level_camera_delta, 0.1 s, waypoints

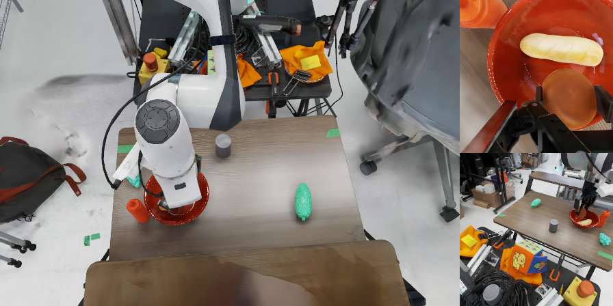R -107 794 291, 1 100 2, 45 -2 89, 57. Camera 862, 0 89 45, 100 0 0

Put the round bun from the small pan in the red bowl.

R499523492498500501460
